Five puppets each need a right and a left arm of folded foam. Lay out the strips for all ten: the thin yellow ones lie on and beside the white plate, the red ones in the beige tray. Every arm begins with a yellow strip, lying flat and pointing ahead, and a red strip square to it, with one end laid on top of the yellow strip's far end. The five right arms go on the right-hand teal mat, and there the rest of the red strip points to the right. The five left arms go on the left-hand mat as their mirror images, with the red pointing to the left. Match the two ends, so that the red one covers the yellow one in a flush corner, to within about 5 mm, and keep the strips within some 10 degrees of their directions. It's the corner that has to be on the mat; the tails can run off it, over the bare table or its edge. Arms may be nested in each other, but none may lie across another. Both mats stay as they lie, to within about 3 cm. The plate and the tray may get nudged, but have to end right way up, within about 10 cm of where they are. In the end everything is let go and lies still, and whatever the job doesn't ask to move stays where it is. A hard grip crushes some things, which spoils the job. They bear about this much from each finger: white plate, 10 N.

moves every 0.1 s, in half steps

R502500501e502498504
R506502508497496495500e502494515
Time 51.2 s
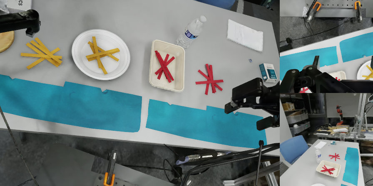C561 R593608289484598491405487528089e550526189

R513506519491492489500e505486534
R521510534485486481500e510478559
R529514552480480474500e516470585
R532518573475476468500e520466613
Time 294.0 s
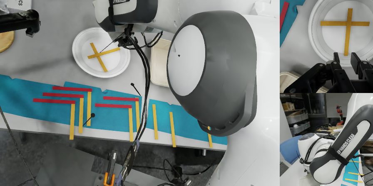C561 R542684378501600502450499587027e553548282

R493518508495502503500
R493518508495502503500
R493514508
R496512507
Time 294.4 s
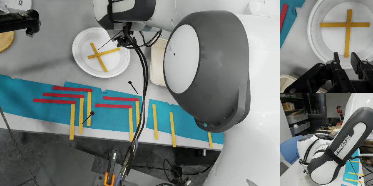C561 R541685378500600500452500588027e552549284

R498506506
hold
hold
R501496498
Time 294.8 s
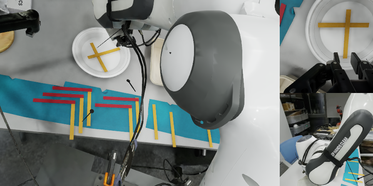C561 R541686379500600499451500587027e552550285

R501496496
R501496496
R501496496
R501496496
R501496496
R501496496
R501496496
R493516499
R486536504
R475562510500502500500
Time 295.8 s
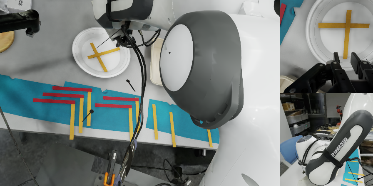C561 R540687378500600499451501587027e552551285

R469586518
R468600528
R471602536506506500500
R478586537506508500500
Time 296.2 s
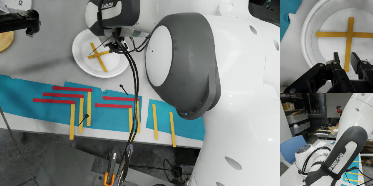C561 R536699378500600497450503587027e550558290

R485576535507508501500
R489564533507506501500
R492554530507506501500
R495548527507506501500
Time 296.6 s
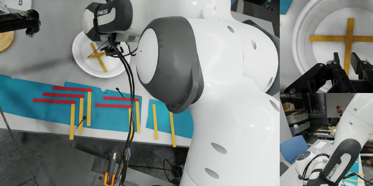C561 R536706379500600497451503587027e549564293

R493544526506504500500
R493536523506504500500
R494534522506504500500
R493532520507504498500
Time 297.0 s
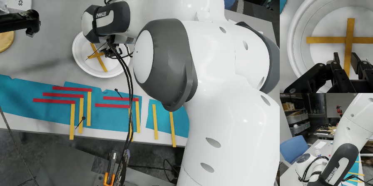C561 R535710380500600497451503587027e549567294

R496528520508504499500
R494526519508504499500
R495524517506504500500
R495522517506506500500
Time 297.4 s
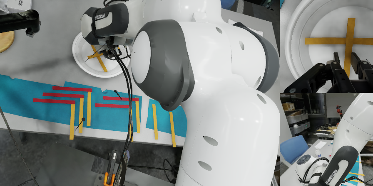C561 R535711380500600497451502587027e548568295

R495520517506506500500
R495520517506504500500
R495520517506504500500
R495522517506504500500
R495522517506504500500
R495520517506504500500
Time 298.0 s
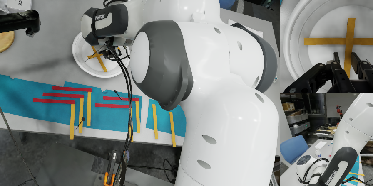C561 R535712380500600497451503587027e548568295

R495518517506504500500
R495518517506504500500
R495516517506504500500
R497516513506504500500
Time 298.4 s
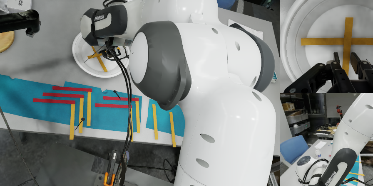C561 R535713381500600498452501588027e548569295

R498512509
R499506504
hold
hold
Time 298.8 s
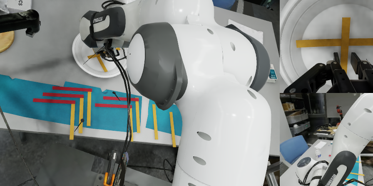C561 R534715382500600500453500588027e548571296

hold
hold
hold
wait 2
R501500498500500500473
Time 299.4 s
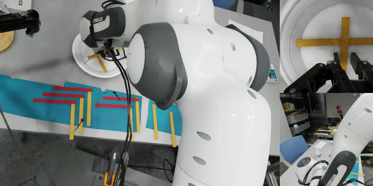C561 R535715383500600500453500588026e548571296

R501500498500500500473
R501500498500500500476
R501500498500500500485
R501500498500500500489
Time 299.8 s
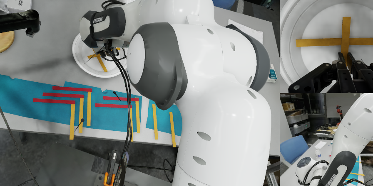C561 R535715383500600500453500588012e548570296

R501500498500500500489
R501500498500500500489
hold
R498478499
R498456499
R507412492500498500490
R516376485497494500490
R539378462497488500490
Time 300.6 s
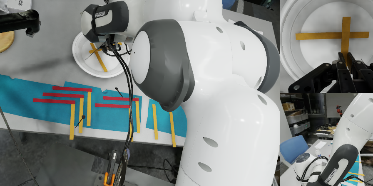C561 R535706385500600503453498588012e548565294

R558394442494482500490
R554430438492484501490
R562462429492482501490
R563480428493478502490
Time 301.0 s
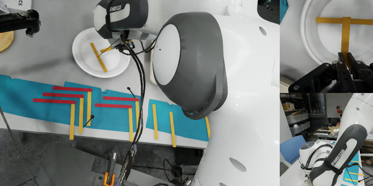C561 R543696381501600502448499586012e552556289

R567488426493474502490
R572490430496474505490
R574486434499472504490
R572484436499472504490
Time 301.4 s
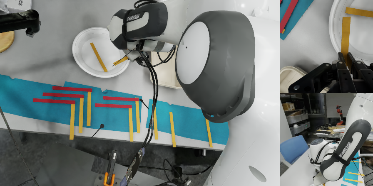C561 R557696371501600500438501579012e558551285

R571484437500472503490
R571482437500472503490
R570482439500472503490
R570482439500474503490
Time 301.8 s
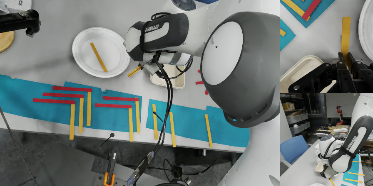C561 R569696362502600499430502571012e564547282

R571484440502474504490
R570484441502472504490
R570484441502472504490
R571484443500472503490
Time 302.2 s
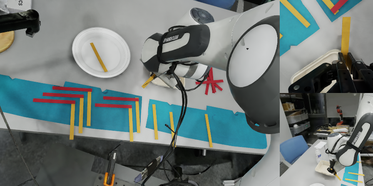C561 R581696354501600499422501563012e571545278

R571484443500472503490
R571484446500472503490
R571484446502474504490
R573484447503474503490
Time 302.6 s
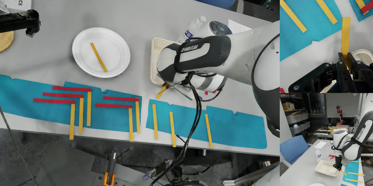C561 R594696346501600499415501553012e577543274

R573484447503472503490
R573484447502472501490
R572484448502472501490
R572486448502472501490
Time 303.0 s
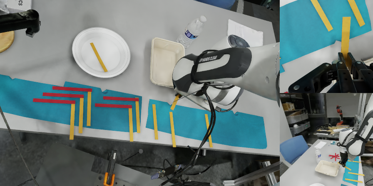C561 R606696338501600499410501543012e583541270

R573486450502472501490
R573486450503474503490
R575486451503474503490
R575486451503474503490
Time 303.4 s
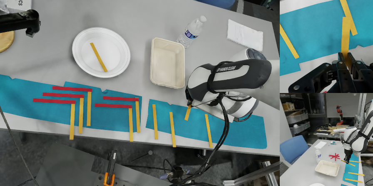C561 R618696330500600499406501533012e588541266

R575486451502472501490
R573486453503472500490
R573486453503472500490
R575486454503472500490
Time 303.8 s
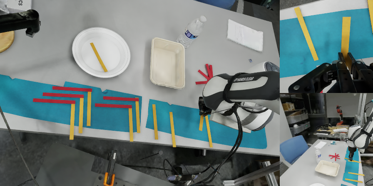C561 R630696322500600498402501522012e594540261

R575486454503472503490
R576486455503474503490
R579490455502474501490
R582492458502474501490
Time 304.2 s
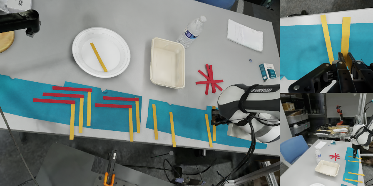C561 R642695313500600499401500511012e599541256

R578508462502472501490
R574526467502472501490
R561552476500476503490
R546566487500480503490
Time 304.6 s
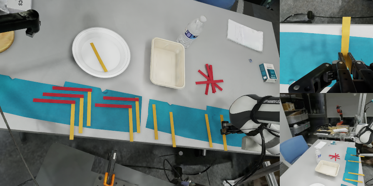C561 R651698306501600499400501500012e604543253

R535564499503486503490
R527562508504490501490
R523552510503492500490
R522544508503492500490
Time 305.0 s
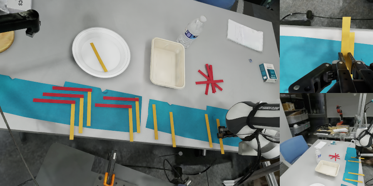C561 R653707305499600499400499497012e609549254

R521538510501494498490
R521532510
R519524511
R518522510
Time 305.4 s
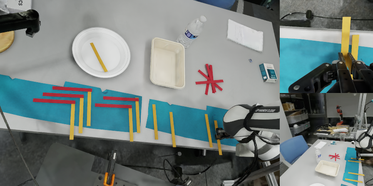C561 R653711305499600499400499496012e612552256

R516520512
R515522510
R515522510
R515516510
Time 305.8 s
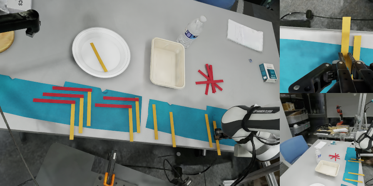C561 R653713305499600499400499496012e613554257

R515512510
R515506510
R515504510
R513504509
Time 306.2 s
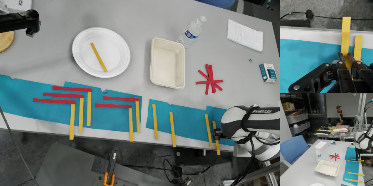C561 R654714305499600499400499496012e613555257

R513504509
R512504508
R509504505
R504502501
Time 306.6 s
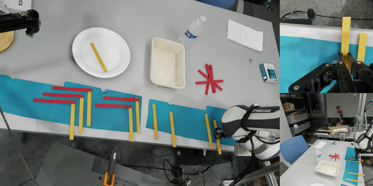C561 R655714306500600500400500495012e613555258

hold
hold
hold
hold
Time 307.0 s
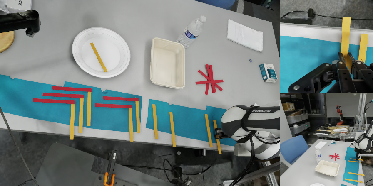C561 R655715306500600500400500494012e613556258

R498498499502500501514
R498498499502500501510
R498498499502500501510
hold
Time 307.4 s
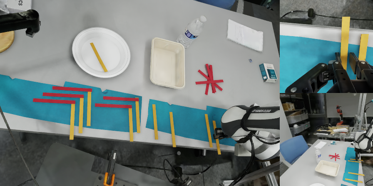C561 R656714306500600500400500494022e613555258

R498480499
R498460499
R497428500
R494398498
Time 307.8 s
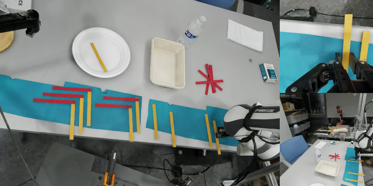C561 R657712307501600501400501494021e613554257

R488390492497502503506
R483392486495502503506
R479414482495500503500
R476436482495500506500
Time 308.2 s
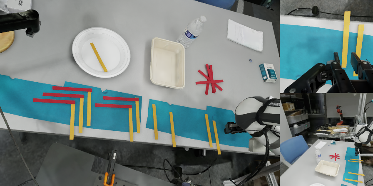C561 R658698308502600502400503494027e608545252

R476460482495502506500
R478476483495502506500
R481486486496502505500
R481490486498502506500
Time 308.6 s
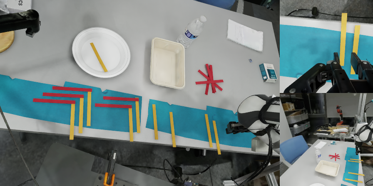C561 R657695308502600501400502494027e606543250

R484488488498502506500
R485488490
R487488491
R492488493
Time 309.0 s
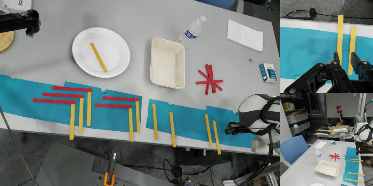C561 R656695307500600500400500494027e606542250

R494492495
R497496497
hold
hold
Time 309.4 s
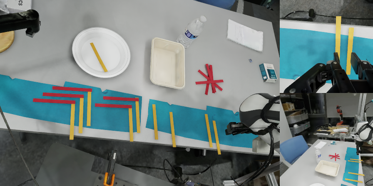C561 R655693306500600500400500494027e604541249

R502504501
R503504503
R503504503
R503504503
R503504503
R503504503
R503504503
R498504514e501504508
R482502545500494500500e496508523
R455500594500490500500e486512543
R418496649498484499500e474518570
R376494697498482499500e458524594
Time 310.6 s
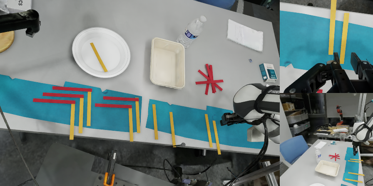C561 R648692318499600501401500488027e602542254

R331492730498480499500e441530610
R371498669498486499500e453526587
R346498671497484497500e442530588
R315498673497482497500e428534591
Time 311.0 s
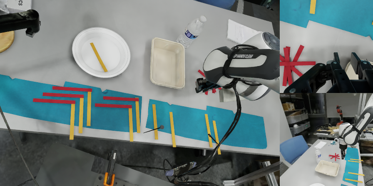C561 R622690347499600501403499476027e593544267

R259494688497480497500e406540601
R308498643497486497500e423534579
R279498631497484497500e410536576
R264498612497484497500e403538569
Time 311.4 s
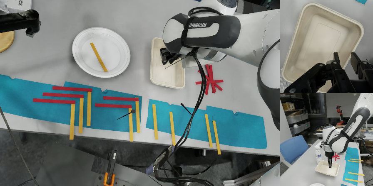C561 R586688370499600500407499464027e579548278

R232496603498482499500e390540566
R299500574500490497500e414532550
R301498557498490496500e413532541
R324500540498492496500e421530532
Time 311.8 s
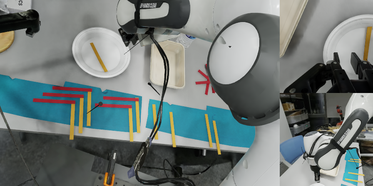C561 R549686380498600500411499455027e566551285

R340500531498492496500e428530528
R377502522e442526521
R430506516e463520515
R478510513
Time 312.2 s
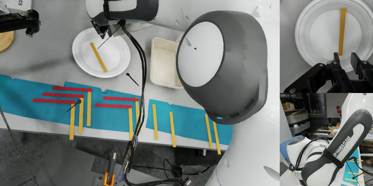C561 R530685382498600500413499451027e558553287

R505510512
R512510511500504497500
R509510508
R506508505
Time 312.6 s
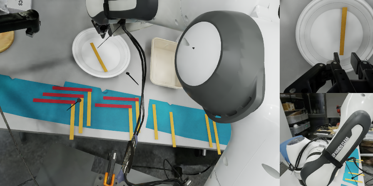C561 R530685383499600500412499452027e558554287

R503508505
R502506504
R500502503
hold
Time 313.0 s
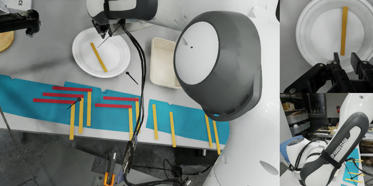C561 R531686384499600499412498453027e558555288

hold
hold
hold
hold
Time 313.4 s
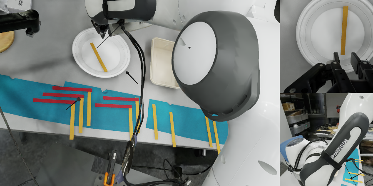C561 R530686384499600500412499453027e557555288

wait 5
R499514492
R499528483
R497550473
R495568469
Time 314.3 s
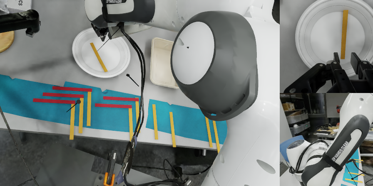C561 R531689381501600498412500452027e557556289

R492580469
R492586472
R491584476
R493578483
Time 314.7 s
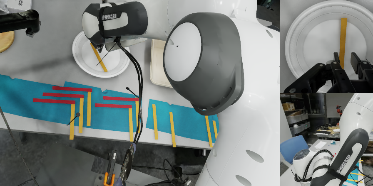C561 R531701376501600497412500452027e556560291

R492562491506502502500
R493552496506502502500
R493542502506502502500
R493536505506500502500
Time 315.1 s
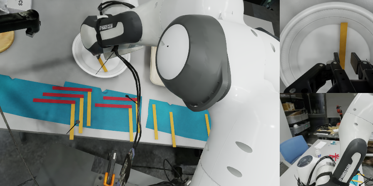C561 R531708374501600497412500453027e555563293

R493532508506500502500
R494530510506500502500
R492524512506500502500
R492520512506500502500
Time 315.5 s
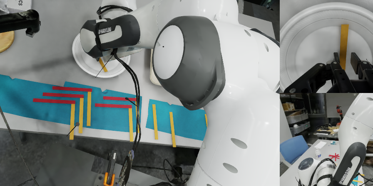C561 R531711374502600497412500453027e555565294

R492518512505500504500
R494516513505502504500
R494516513505502504500
R494516510505502504500
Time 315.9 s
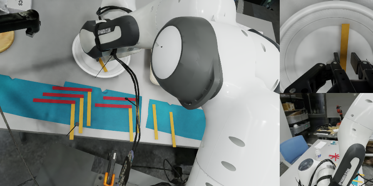C561 R531712374502600497412500453027e555566294

R494516510505500504500
R494516510506500502500
R494514510506500502500
R494514510506500502500
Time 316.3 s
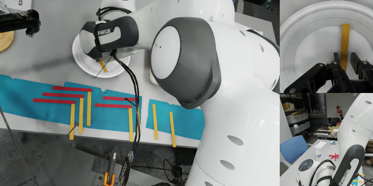C561 R531713374502600497412500453027e555567295

R494514510505500504500
R494512510505500504500
R494512510505500504500
R494510510505500504500
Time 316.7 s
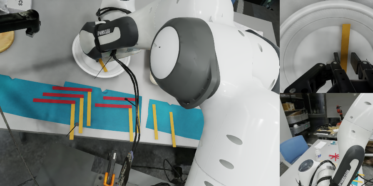C561 R531713374502600497412500453027e555567295

R494510510505500504500
R493508508505500504500
R496506505
R499504502
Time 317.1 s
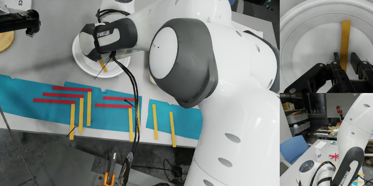C561 R530715375500600499412500453027e555568295

hold
hold
hold
hold
hold
